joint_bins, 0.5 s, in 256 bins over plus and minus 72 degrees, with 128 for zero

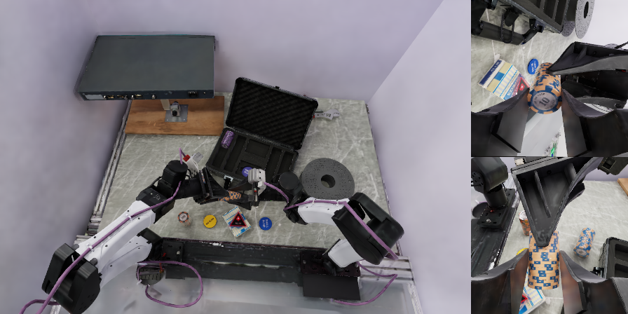R joints 44 93 27 63 -48 -2, 180 46 154, -4 100 -4, 100 4 0, 39. L joints -28 55 26 -7 32 -59, 182 80 151, 37 -79 -50, 4 -52 85, 40. Camera -86 30 956, 46 1 -89, 6 -100 2

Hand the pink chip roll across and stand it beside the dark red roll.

127 127 127 127 126 128 182 128 127 128 133 131 127 74
